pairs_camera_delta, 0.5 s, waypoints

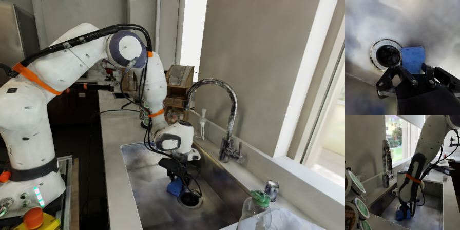R 27 360 858, -8 95 31, -81 -24 53, 63. Camera 452, 7 -95 -32

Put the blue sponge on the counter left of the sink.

position x=-119 y=-182 z=-22 rotation rx=+2.0 ry=-15.9 rz=-5.7 grip=-39
